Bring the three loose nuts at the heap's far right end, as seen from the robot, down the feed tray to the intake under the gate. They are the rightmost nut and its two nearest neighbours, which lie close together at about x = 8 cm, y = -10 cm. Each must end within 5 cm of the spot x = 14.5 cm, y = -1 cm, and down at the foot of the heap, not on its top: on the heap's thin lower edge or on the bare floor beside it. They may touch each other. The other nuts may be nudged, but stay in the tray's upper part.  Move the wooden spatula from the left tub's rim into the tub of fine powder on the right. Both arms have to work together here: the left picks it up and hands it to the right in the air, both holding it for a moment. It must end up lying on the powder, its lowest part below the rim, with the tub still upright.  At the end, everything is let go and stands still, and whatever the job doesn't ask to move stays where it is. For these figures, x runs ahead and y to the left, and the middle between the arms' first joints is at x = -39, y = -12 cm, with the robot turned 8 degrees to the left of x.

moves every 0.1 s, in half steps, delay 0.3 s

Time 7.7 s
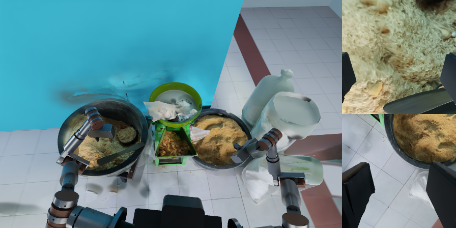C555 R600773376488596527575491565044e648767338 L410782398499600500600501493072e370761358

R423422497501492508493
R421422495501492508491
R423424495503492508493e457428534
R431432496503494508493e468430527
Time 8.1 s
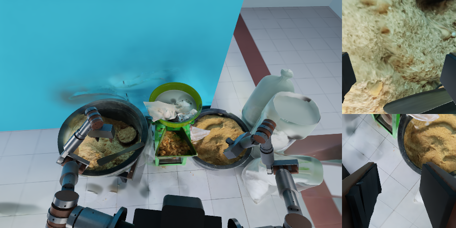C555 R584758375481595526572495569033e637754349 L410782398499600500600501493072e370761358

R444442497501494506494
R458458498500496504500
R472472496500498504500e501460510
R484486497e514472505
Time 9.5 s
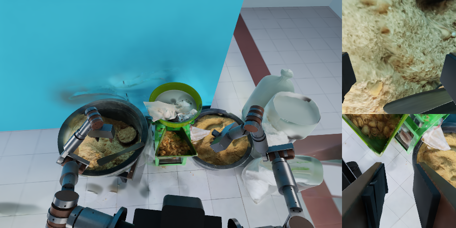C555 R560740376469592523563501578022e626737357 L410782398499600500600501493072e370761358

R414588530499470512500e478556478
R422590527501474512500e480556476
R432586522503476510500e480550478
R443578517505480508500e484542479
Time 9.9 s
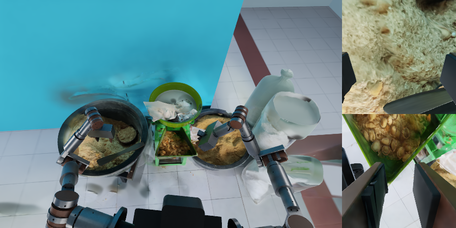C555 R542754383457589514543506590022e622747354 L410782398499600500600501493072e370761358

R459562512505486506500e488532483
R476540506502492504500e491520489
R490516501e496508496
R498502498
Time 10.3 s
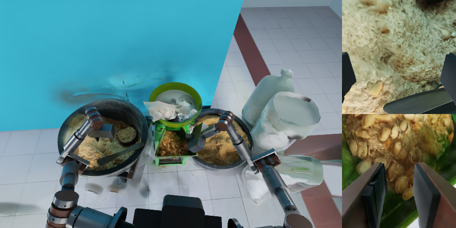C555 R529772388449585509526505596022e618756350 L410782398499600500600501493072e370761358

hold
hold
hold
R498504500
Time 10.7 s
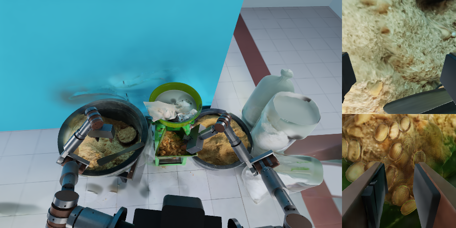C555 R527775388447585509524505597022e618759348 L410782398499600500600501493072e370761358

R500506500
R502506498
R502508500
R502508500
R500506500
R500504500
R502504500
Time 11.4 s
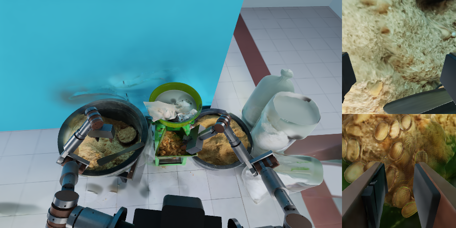C555 R527776388447584508524505597022e618759348 L410782398499600500600501493072e370761358

R502504500
hold
R500504500
R500504500
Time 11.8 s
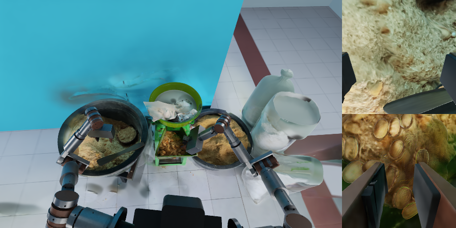C555 R527777388447584508524506597022e618760348 L410782398499600500600501493072e370761358

R500504498
R500506500
R500506500
R500504498
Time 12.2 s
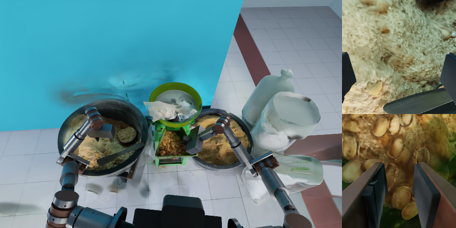C555 R527778388447584508524506597022e618760347 L410782398499600500600501493072e370761358

R500504500
hold
hold
hold
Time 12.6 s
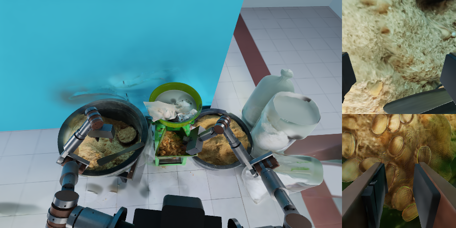C555 R527779388447584508524506597022e619761347 L410782398499600500600501493072e370761358

hold
R502504500
R502508502
R502510502
R504510502
R502508502
R500506500
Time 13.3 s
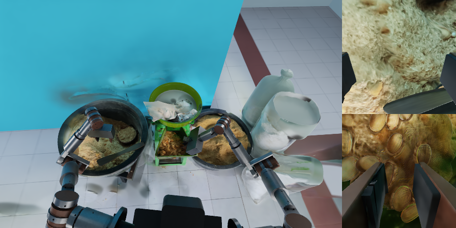C555 R527780388447584508524505597022e619762347 L410782398499600500600501493072e370761358

R500506500
R500506500
hold
R500500498
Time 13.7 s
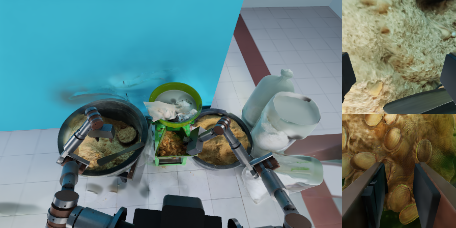C555 R527782388447584508524505597022e619762346 L410782398499600500600501493072e370761358

R500500498500500498488
R500502500500500498488
R500500500500500500493
R500498500500500500493
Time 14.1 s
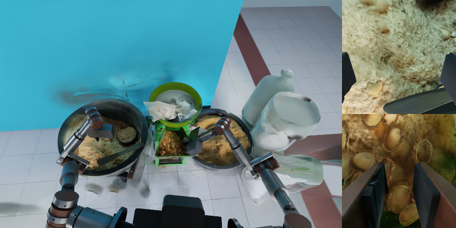C555 R527782389447584509524505597019e619763346 L410782398499600500600501493072e370761358

R498476498500506502493
R496454498502514502490
R496464502504524504504
R496484502507530507500
R500494500507532507500
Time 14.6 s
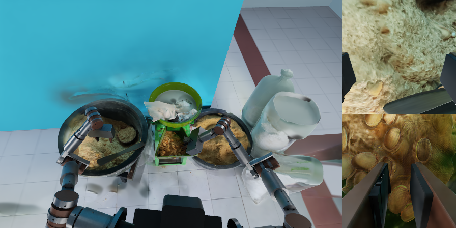C555 R528780388448585510527505596017e619762346 L410782398499600500600501493072e370761358

R500494498507534505500
R500492498507534505500
R502492500507534505500
R500492500507534505500
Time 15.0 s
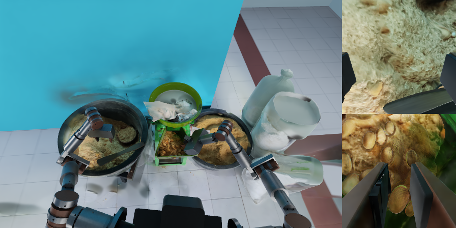C555 R527775389448581527549503587017e619765345 L410782398499600500600501493072e370761358

R498492502507534507500
R498490500507536507500
R500490500507536505500
R498488502507534505500
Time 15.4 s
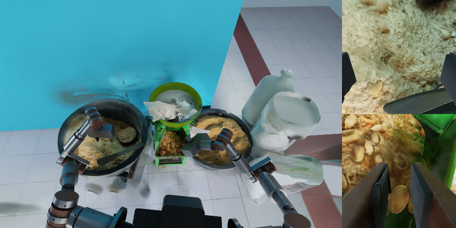C555 R528774390454577544571501571017e617768342 L410782398499600500600501493072e370761358

R496488500507534507500
R496486502507532507500
R496484504507532505500
R494482505507526505500
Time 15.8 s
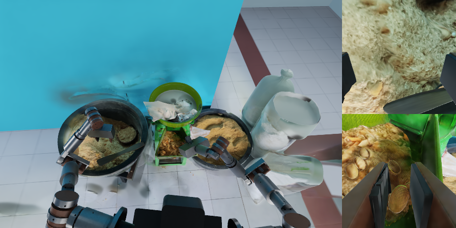C555 R528771390465573559588502548017e610770340 L410782398499600500600501493072e370761358

R492482503504520504500e474482506
R496490500502510502500e489484509
R498494500
hold
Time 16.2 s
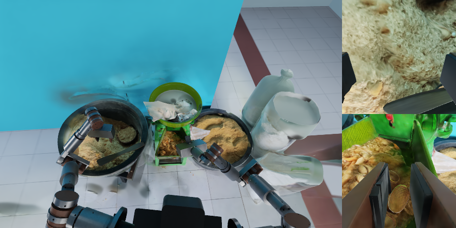C555 R527769391476568569596505528017e602771338 L410782398499600500600501493072e370761358

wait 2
R495504512498504502500e492498499
R477516540498514504500e476496496
R462532566501524506500e459494492
R454546576503526506500e451494488
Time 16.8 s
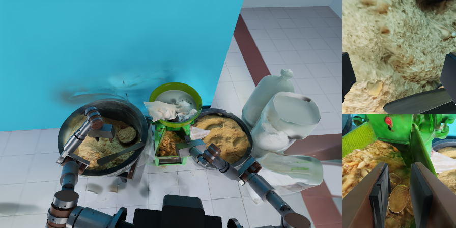C555 R527768392478568570597505525017e600769339 L410782398499600500600501493072e370761358

R458552574506524501500e449492486
R467546555506518499500e457492488
R477530532504510500500e471494490
R493512511e488498497
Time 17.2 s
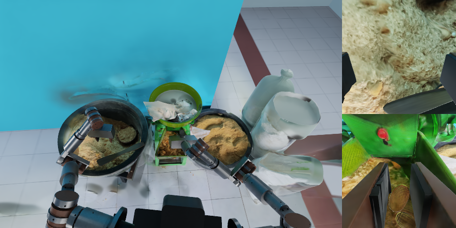C555 R519775406488566574599509508017e593768337 L410782398499600500600501493072e370761358

hold
hold
hold
hold
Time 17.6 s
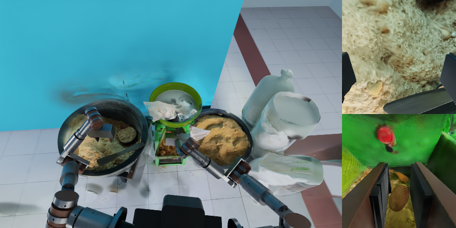C555 R516781413493564577600509502017e588767336 L410782398499600500600501493072e370761358

R496510504
R495522507
R495520507
R495516507e505490510
R497508506e507486513
R499502508
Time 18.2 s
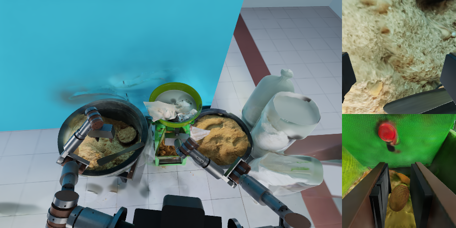C555 R515783414493564577600509502017e587767335 L410782398499600500600501493072e370761358

R498504504
hold
R500502500500500500514
R500500500500500500508e505492508
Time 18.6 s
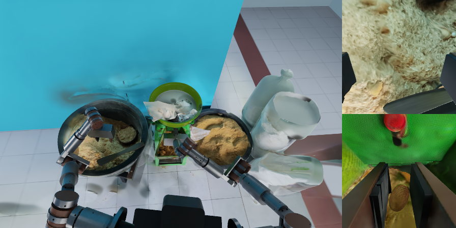C555 R513785414493564577600509502016e588766336 L410782398499600500600501493072e370761358

Re505492508
hold
hold
hold
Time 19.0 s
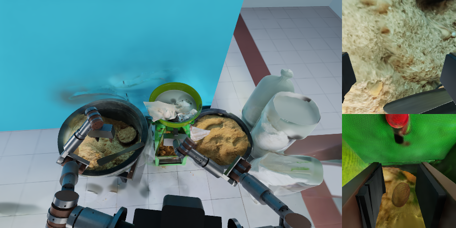C555 R513785414492564577600509502026e588765337 L410782398499600500600501493072e370761358

hold
R500488496
R501476494
R507480487
R510486479
R508490479e517494511
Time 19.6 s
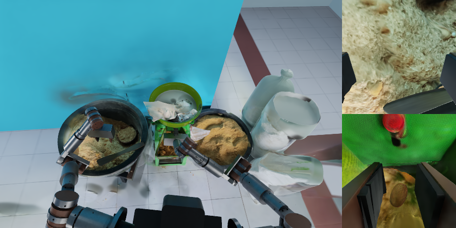C555 R513784414493564577600509502025e588765338 L410782398499600500600501493072e370761358

R525472460500500500492e527492516
R545448440500500500492
R536446451
R525448468
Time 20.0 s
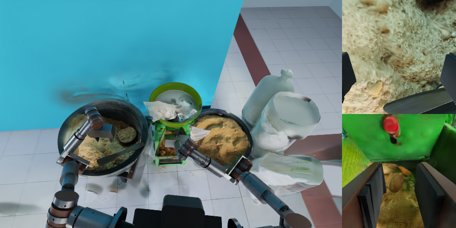C555 R516780409493564576600509502023e590764339 L410782398499600500600501493072e370761358

R513472485
R502492498
hold
hold
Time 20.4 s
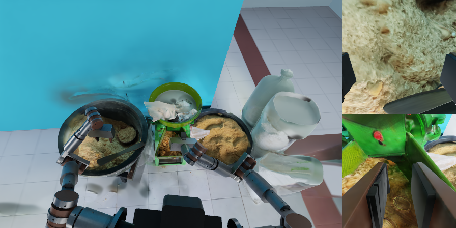C555 R523769399493564576600509502019e594762341 L410782398499600500600501493072e370761358

R498500500498492498500
R498498500498484496500
R502498500495478494500
R504502496493474493500
R506502495491470493500
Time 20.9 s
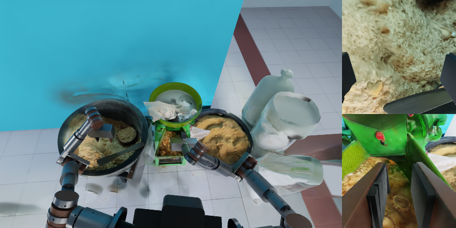C555 R523769399490565575599508506019e596762342 L410782398499600500600501493072e370761358

R504502496491468493500
R506504497493468493500
R508506497493468493500
R508508497491470491500
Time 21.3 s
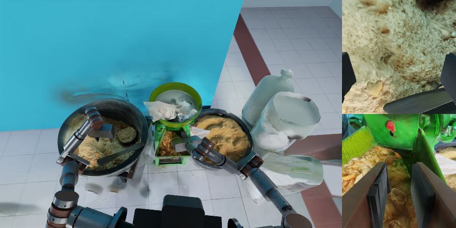C555 R523770398478570568596504528019e603761345 L410782398499600500600501493072e370761358

R506506497491468491500
R506504497491468493500
R506506497491468493500
R506506495491468493500
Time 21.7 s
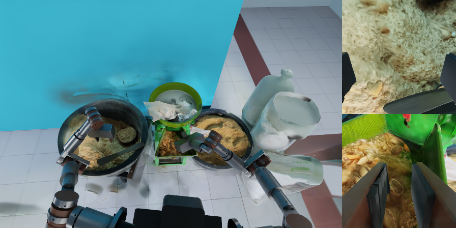C555 R523771396466576556586500551019e611759347 L410782398499600500600501493072e370761358

R506506495491468493500
R506506497491468493500
R506506495491468493500
R506506495493468493500
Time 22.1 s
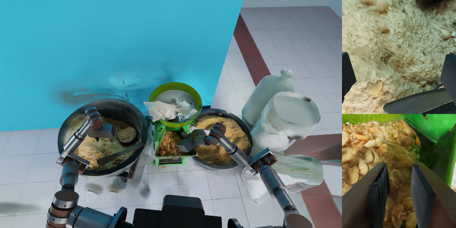C555 R524772395458581541570500572018e616756349 L410782398499600500600501493072e370761358

R505508493491468493500
R503508494491468491500
R504508496491468493500
R504508496493472495500
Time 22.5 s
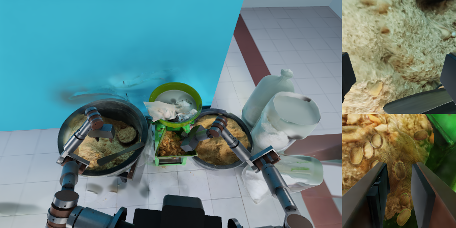C555 R525774394455586525549501587018e618753351 L410782398499600500600501493072e370761358

R504508496493476495500
R502506496496486496500
R502506500498492496500
R502508500498492498500
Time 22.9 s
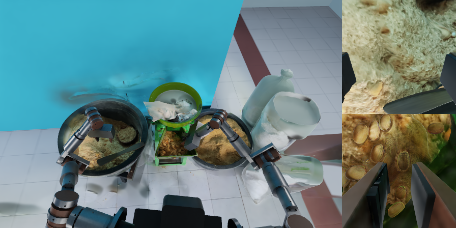C555 R527776393456589509528504596018e618749353 L410782398499600500600501493072e370761358

R502508500498494498500
R504508500500494498500
R502504500
R500504500
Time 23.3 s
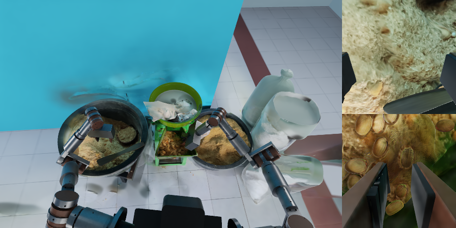C555 R527778393457590504521505598018e616748353 L410782398499600500600501493072e370761358

R500506500
R502506502
R502504502
R502504500
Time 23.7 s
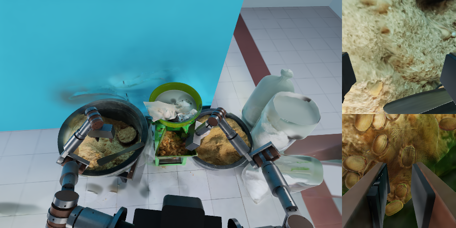C555 R527779393457590503519505598018e616748353 L410782398499600500600501493072e370761358

R500504500
R500504500
R502504502
R502506502
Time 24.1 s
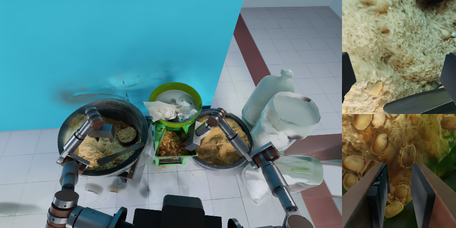C555 R527779393457590503519505598018e616748353 L410782398499600500600501493072e370761358

R502506500
R500504500
R500504502
R502506502
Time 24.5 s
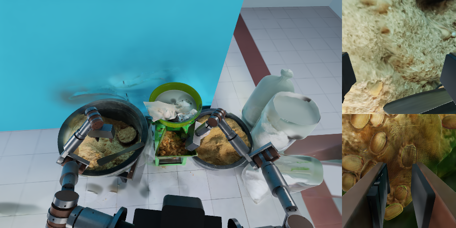C555 R527780393457590503518505598018e616749353 L410782398499600500600501493072e370761358

R502504500
hold
hold
hold
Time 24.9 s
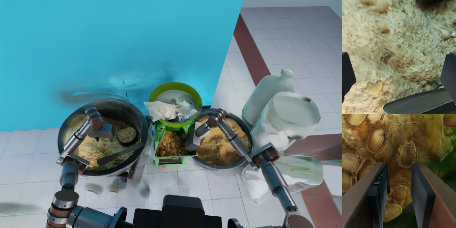C555 R527781393457590503518505598018e616749353 L410782398499600500600501493072e370761358

hold
R500504500
R500508500
R500510500
R502510500
R502508500
R500506500
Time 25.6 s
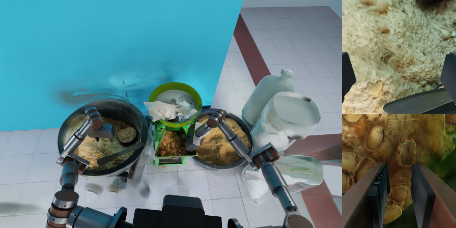C555 R527782393457590503518505598018e617750352 L410782398499600500600501493072e370761358

R500506500
R500506500
hold
hold
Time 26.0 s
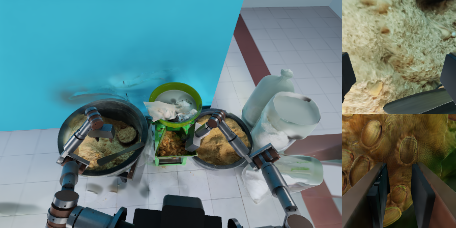C555 R528784393457590503518505598018e617751352 L410782398499600500600501493072e370761358

R502502500500500500490
R500504500500500500490
R502502500498500500495
R502496498500500500495
R500500500500500500494
R500500500
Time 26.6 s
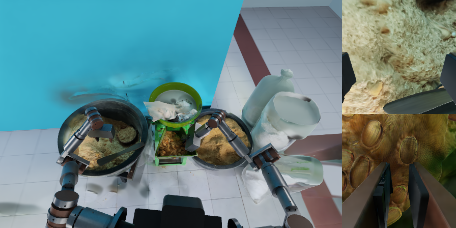C555 R528783393457590503518505598014e617751352 L410782398499600500600501493072e370761358

R500504502
hold
R498478500500508500490
R496458498502514502490
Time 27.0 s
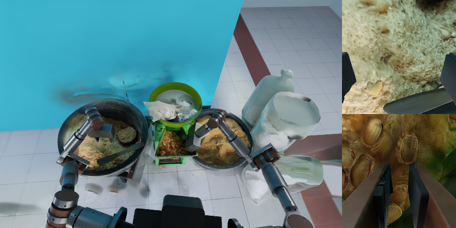C555 R528784393457590503518505598014e617751352 L410782398499600500600501493072e370761358

R496468500505522506505
R496486502505530508500
R498492500505532508500
R498494500507534507500
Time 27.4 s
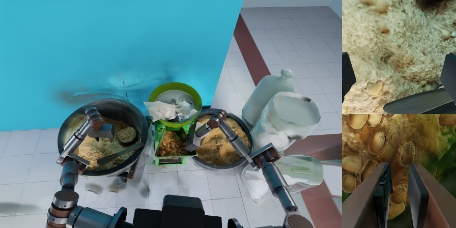C555 R527779393456590507526505596014e618750352 L410782398499600500600501493072e370761358

R498494498507536507500
R498492496505534508500
R498494496505534508500
R498496496507534507500
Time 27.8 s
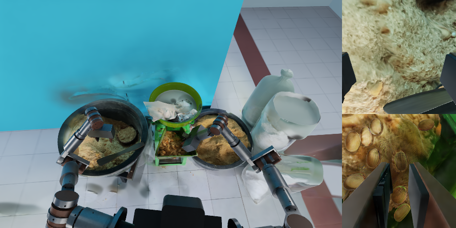C555 R527776393455586523550503586014e620754350 L410782398499600500600501493072e370761358

R498494498507534507500
R498492498505534508500
R498492498507534507500
R496492498507534507500
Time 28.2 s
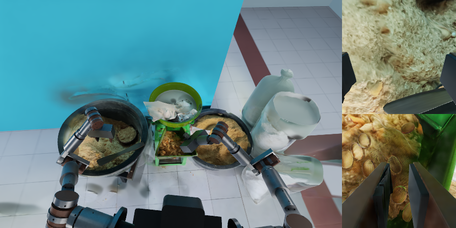C555 R527775393459582539572503569014e619758348 L410782398499600500600501493072e370761358

R494490501505534508500
R496486500505534508500
R494482503505526506500
R495482507504518504500
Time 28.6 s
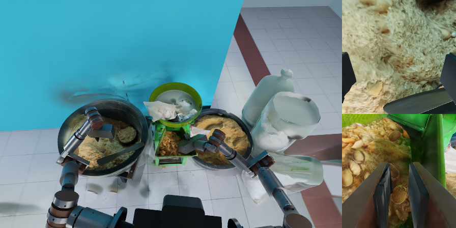C555 R527773394467578553588505547014e614760347 L410782398499600500600501493072e370761358

R496488504502510504500
R498496500
hold
hold
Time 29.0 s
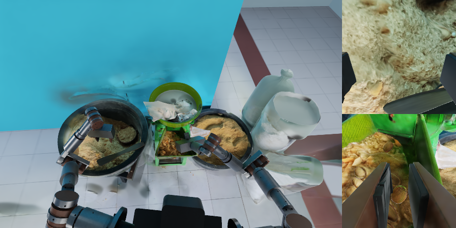C555 R526770394474575561595507531014e608760346 L410782398499600500600501493072e370761358

R493506513500504500500e490500499
R473520538500516504500e469500495
R455538562503526506500e449500488
R450550569504528504500e436502483
R461548556504524502500e442500483
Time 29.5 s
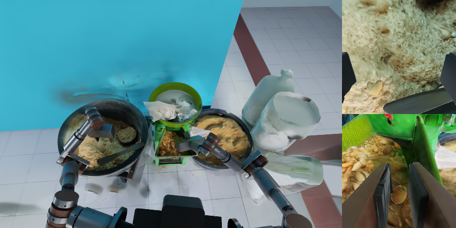C555 R525771397476575562596508527014e605760346 L410782398499600500600501493072e370761358

R473534533504514500500e461500487
R489512511e484500495
hold
hold
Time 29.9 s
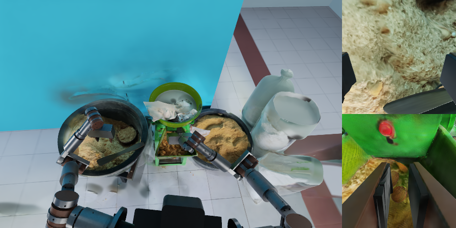C555 R516780410486572568599511509014e595760343 L410782398499600500600501493072e370761358

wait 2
R490508503
R483516508
R480514506
R482512506
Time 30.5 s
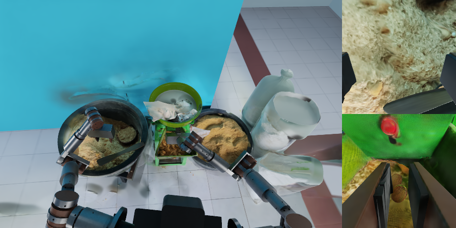C555 R515781411487572569599510508014e593760342 L410782398499600500600501493072e370761358

R488508505
R492508503e501490508
R496506500e505488510
R498502500
